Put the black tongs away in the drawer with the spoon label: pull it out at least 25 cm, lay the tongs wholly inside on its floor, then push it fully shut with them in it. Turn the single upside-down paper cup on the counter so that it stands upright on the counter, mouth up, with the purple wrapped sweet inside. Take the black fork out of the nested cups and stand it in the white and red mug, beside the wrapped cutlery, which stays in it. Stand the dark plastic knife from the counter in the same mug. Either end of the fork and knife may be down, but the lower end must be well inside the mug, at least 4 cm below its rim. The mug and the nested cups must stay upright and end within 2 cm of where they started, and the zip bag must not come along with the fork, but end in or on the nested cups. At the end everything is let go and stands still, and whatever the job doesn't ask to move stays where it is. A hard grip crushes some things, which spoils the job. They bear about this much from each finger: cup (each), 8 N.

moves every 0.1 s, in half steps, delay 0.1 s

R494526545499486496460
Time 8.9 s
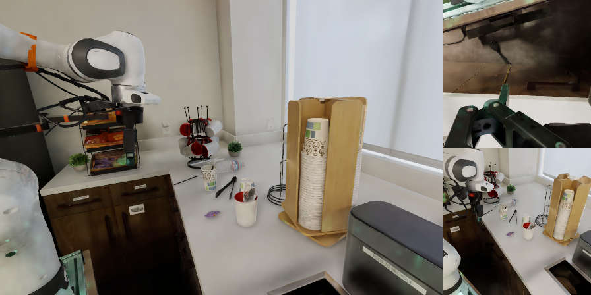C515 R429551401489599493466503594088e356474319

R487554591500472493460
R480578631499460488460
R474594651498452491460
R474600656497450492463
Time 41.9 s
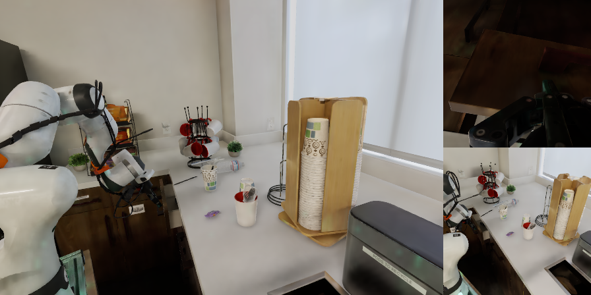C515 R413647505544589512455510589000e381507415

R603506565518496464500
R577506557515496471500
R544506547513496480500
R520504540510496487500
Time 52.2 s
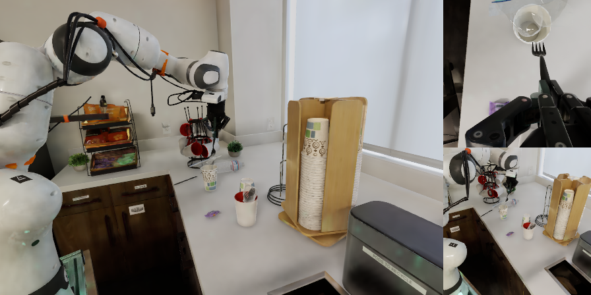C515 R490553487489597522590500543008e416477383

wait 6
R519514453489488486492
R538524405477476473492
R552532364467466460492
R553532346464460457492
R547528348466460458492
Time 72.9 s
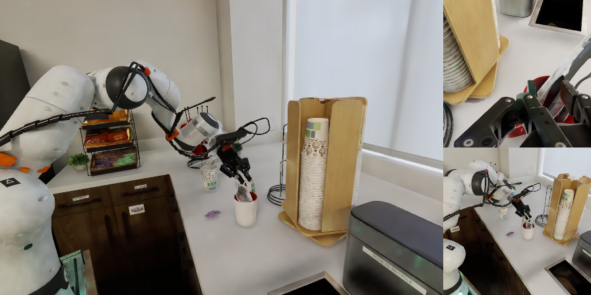C515 R519587443549556433419502442034e425496399

R404492569485446477540
R410550577479428473540
R428598578478420471540
R477622578482424476532
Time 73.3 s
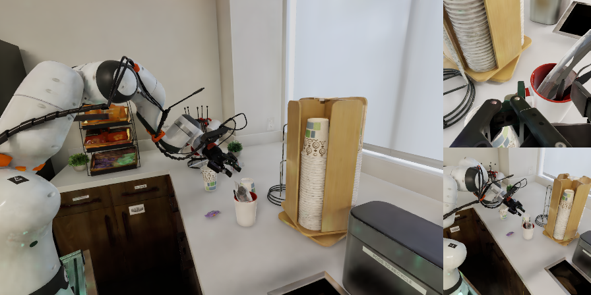C515 R507588457575543450442505418066e418493401

R517628578484430482523
R546614573487444487513
R556598570490454490500
R547570558494470492500
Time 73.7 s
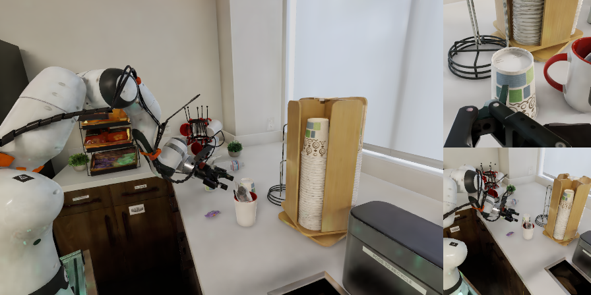C515 R509606467591533475474501403088e416498405

R537548552498480494500
R526526541501490494500
R520512533502494496500
R515506523
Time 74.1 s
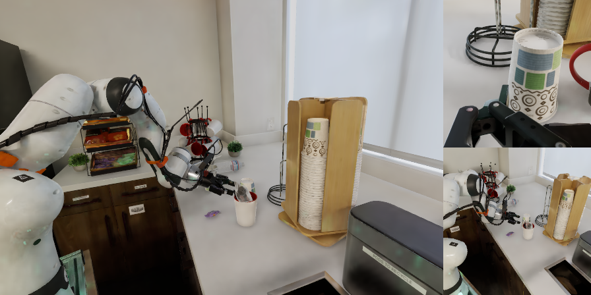C515 R511611470593531483482498402088e418503408

R515504519
R512504516
R512504516
R510506513
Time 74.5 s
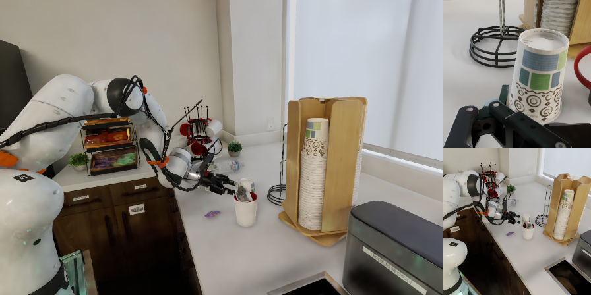C515 R512611472594531484483499401088e418504408

R509506508
R505504504
hold
hold
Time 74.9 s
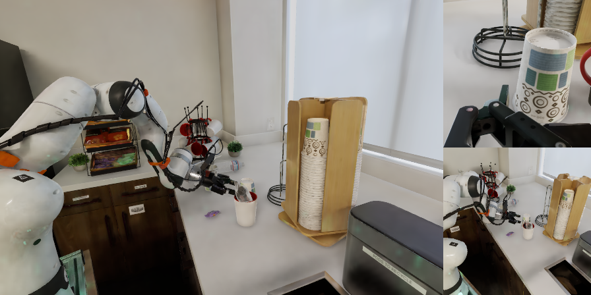C515 R513612473594530484483500401088e418505409

hold
R500496497
R500498497
R499498496
R498498497
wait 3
R520506490
R542516483
R560524479
R568534480
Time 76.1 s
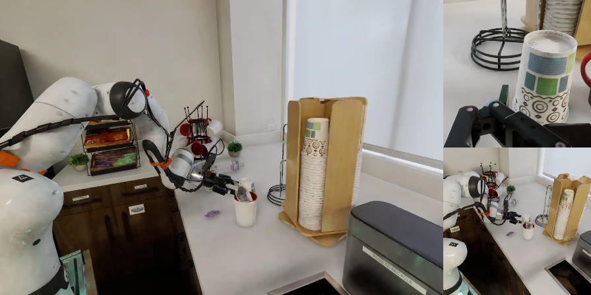C515 R517612471594530483483500402088e420506409

R564536489
R556536497
R540528507
R529522511
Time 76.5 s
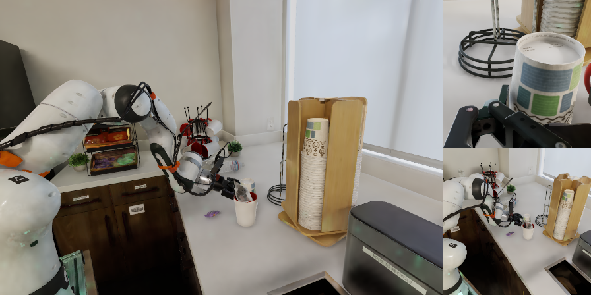C515 R526616468594530483482499402088e424509408

R515516513
R508512514
R505510514
R506510511
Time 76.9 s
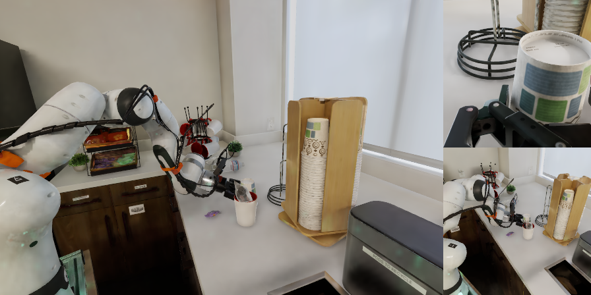C515 R527617468594530483482500402088e425510409

R504508509
R504506505
R502504503500500500484
R501500502500500500484
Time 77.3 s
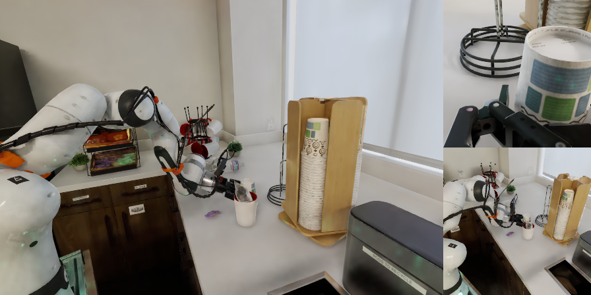C515 R528618469594531484483500401086e425511409

R500498500500500500487
hold
R496470498
R496440498
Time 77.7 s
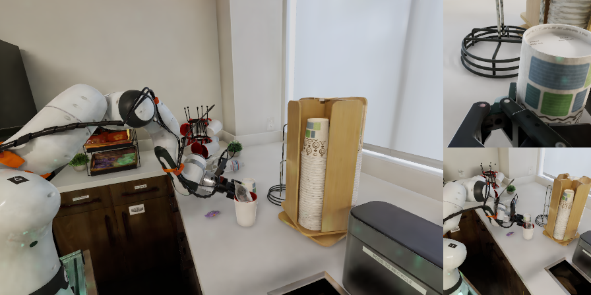C515 R528618470594530484483500401072e425511409

R496420498
R495408494
R490420487
R486440478495502504500
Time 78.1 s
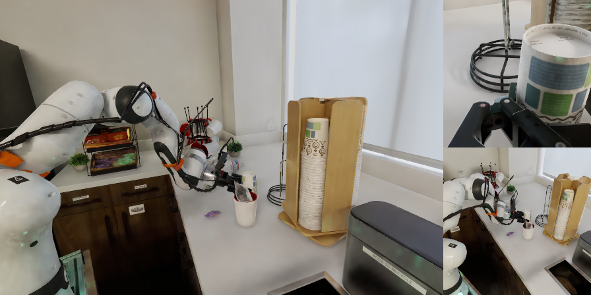C515 R530608473595529485484503401072e424508408

R483466475495502504500
R482482473494502505500
R483492475494502505500
R486492478495502504500
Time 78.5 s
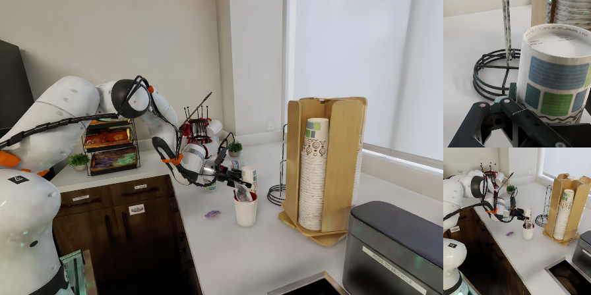C515 R529605472595529485484502401072e424505406

R487490480495502504500
R488488481495502504500
R488488484
R490490487
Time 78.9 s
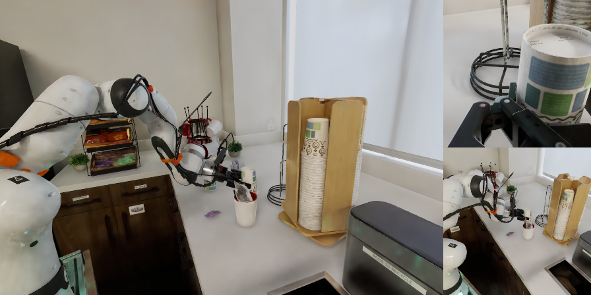C515 R529604470594529485484501401072e423503406

R493494490
R496498495
hold
hold
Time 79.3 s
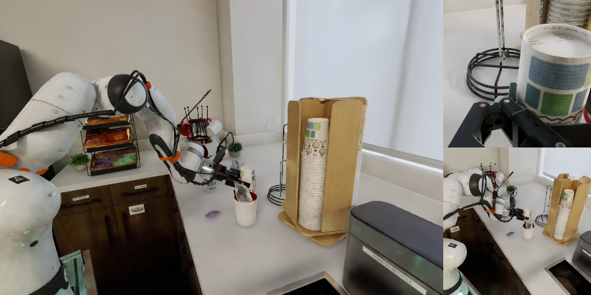C515 R527603469594530484483500401072e423501405

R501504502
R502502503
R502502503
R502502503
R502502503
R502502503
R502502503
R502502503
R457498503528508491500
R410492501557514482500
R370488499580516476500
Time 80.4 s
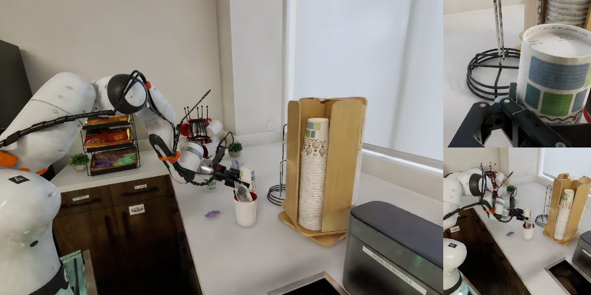C515 R525603470594529484480509402072e420501405

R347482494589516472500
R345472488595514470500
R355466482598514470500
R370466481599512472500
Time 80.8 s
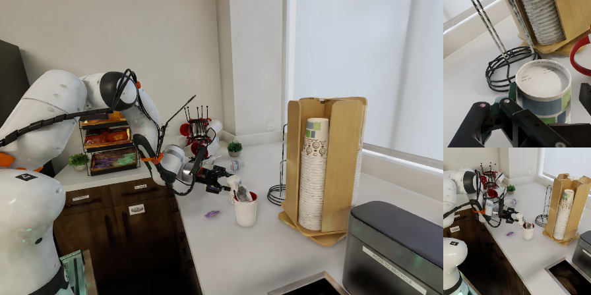C515 R502603471597521487477553418072e412498407

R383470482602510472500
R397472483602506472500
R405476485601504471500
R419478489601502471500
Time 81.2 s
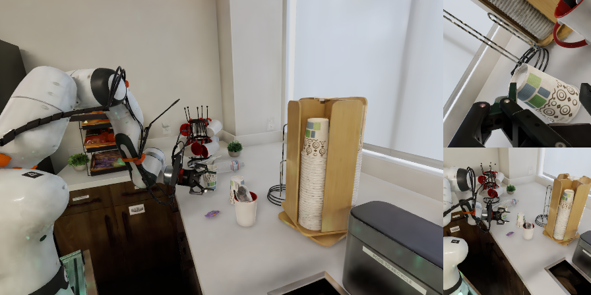C515 R487600471599513490483584449072e404495407

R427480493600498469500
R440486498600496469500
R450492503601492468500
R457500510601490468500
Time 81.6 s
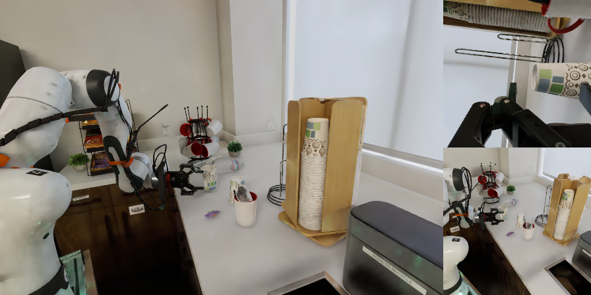C515 R475597471600502493498600495072e398496408

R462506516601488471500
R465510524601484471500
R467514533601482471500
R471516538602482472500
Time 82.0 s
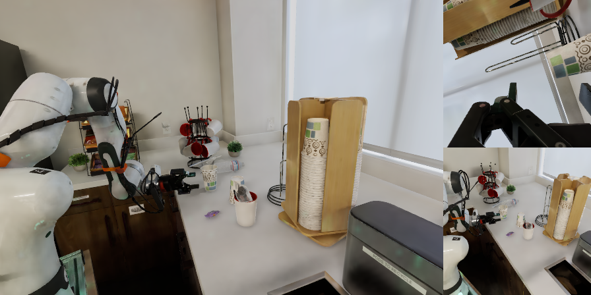C515 R468597471599490495511590543072e394501412

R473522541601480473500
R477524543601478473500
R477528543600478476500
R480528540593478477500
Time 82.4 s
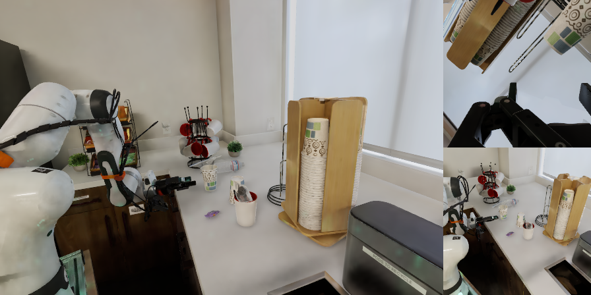C515 R464599474598480495515557581072e390510417

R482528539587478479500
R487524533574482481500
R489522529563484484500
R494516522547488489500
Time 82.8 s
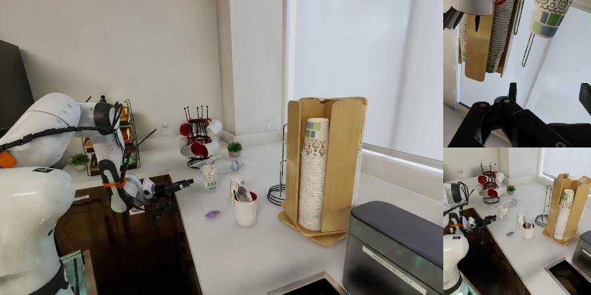C515 R460603479596473495510519598072e388519420

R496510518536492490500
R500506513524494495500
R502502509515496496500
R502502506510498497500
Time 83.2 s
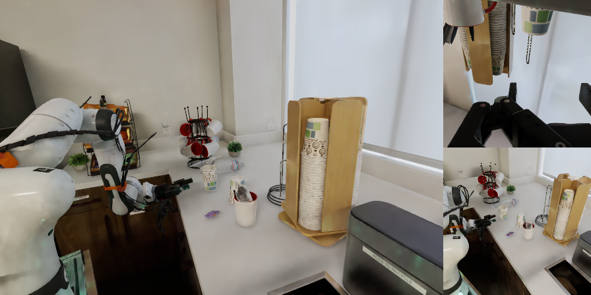C515 R459604481596471494507504600072e388523422

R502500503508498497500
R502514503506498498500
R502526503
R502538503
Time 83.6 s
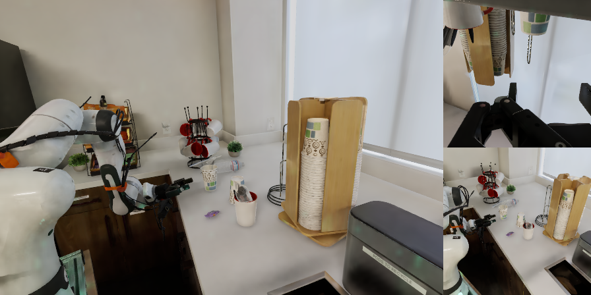C515 R460605481595471494507501600072e388525422

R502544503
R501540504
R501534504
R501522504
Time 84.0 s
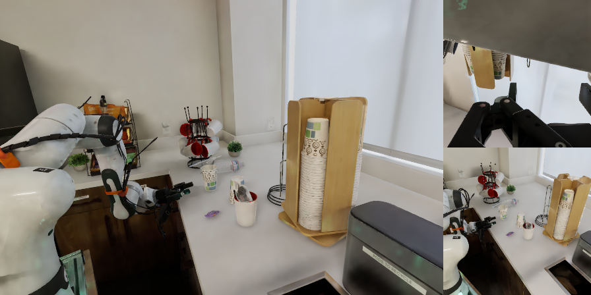C515 R460610481595471494507501600072e388529423

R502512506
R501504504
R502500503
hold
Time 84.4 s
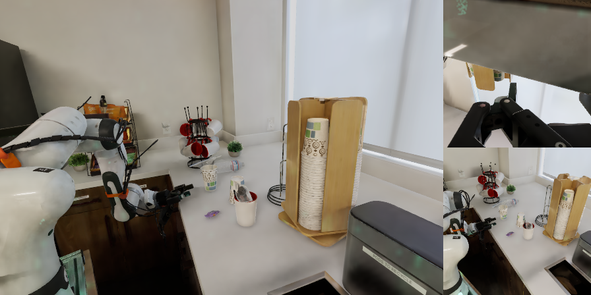C515 R460613481595471494507501600072e387531423

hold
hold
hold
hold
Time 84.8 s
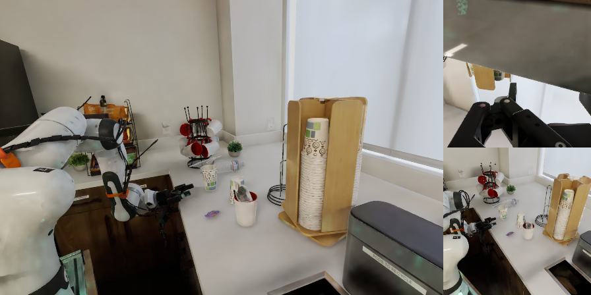C515 R460612481595470494507500600072e387531423

hold
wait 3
R502494496471502505516
R501486489440506511516
R502480483414508516514
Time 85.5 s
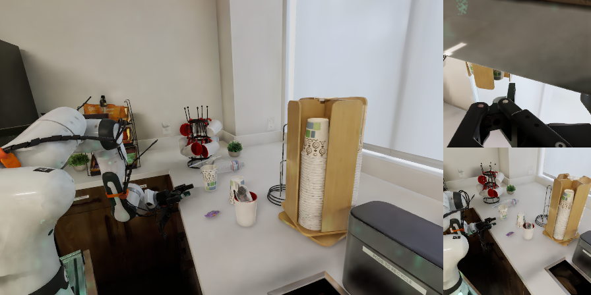C515 R460613481595470494508508599085e387530423

R503470480399506519500
R504460482393504522500
R508456481390502521500
R511458479389500520500
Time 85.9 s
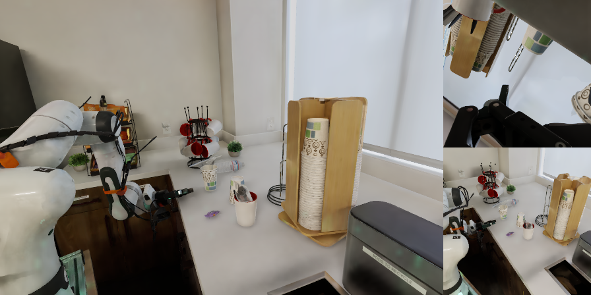C515 R460611478597477501512553584088e387522421

R515462476389498520500
R519466475388496518500
R522470476388494518500
R526472478388492515500
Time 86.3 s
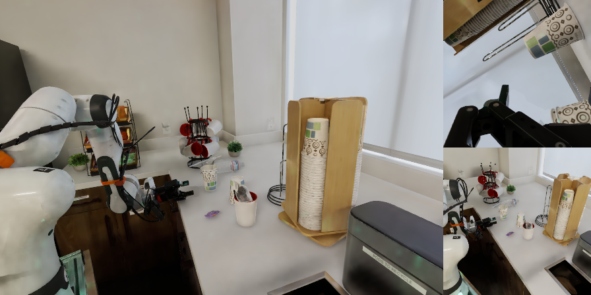C515 R463608476599487508508589545088e389510417

R529474478387490514500
R534476482387486511500
R539480482389484510500
R547486486389480507500
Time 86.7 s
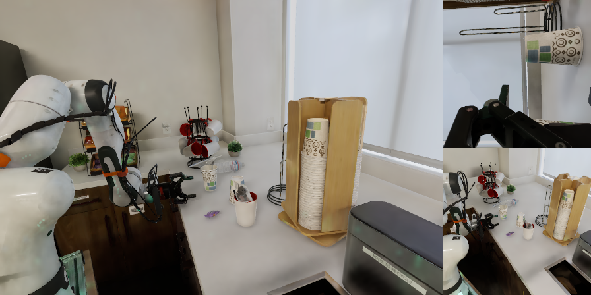C515 R468606475599498514503600493088e393500411

R553490487390478504500
R563496490390474501500
R567502492392472500500
R574506494393470499500
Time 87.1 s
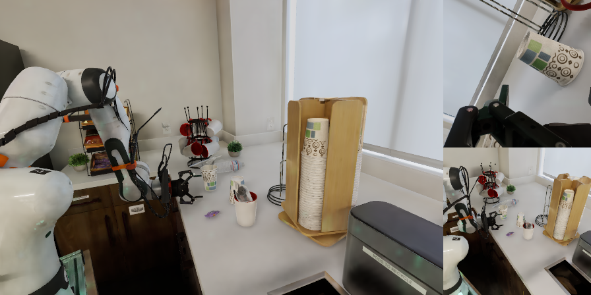C515 R476606474598507520505586450088e397495408

R578510496395468497500
R581512501395464495500
R585516503395462495500
R583516507402464494500
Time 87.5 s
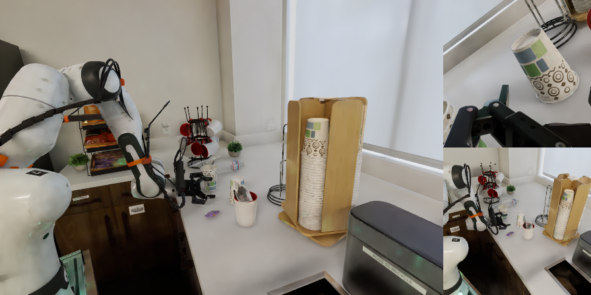C515 R491609474594518528517544412088e404493405

R580516512408466495500
R560512512428472495500
R541512514445476497500
R518512514466482498500
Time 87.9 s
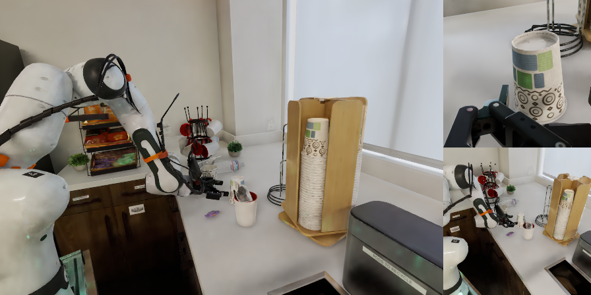C515 R503610474591527530529509405088e409492403

R504514512480486500500
R497512510487490500500
R498510507491492502500
R496508505491492502500
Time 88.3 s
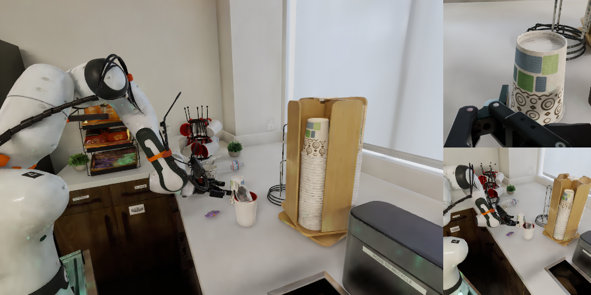C515 R504611474591529531531503405088e410493403

R496504505494492502500
R498504504494494502500
hold
hold
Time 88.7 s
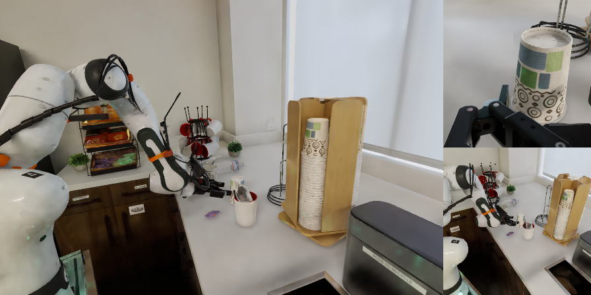C515 R503612475590530533534500406088e410493403

hold
R496498501
R496496501
R497496500
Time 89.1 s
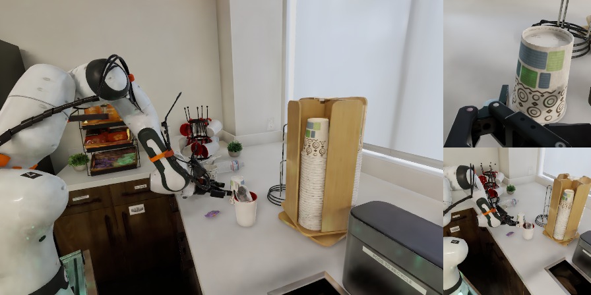C515 R503613475589531533535500406088e411493403

R499496498
R500494497
R500496497
R500496497
hold
